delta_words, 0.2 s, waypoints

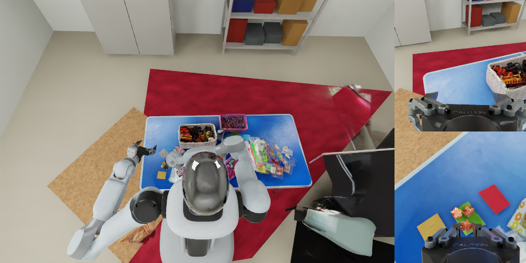R -186 1393 454, -26 95 19, 65 2 76, 22. L -279 1190 535, 24 59 77, 95 1 -30, 101. Camera 1432, 2 89 46, 100 -2 0

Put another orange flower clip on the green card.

R down 4 near 2 tipaway 0 close 15
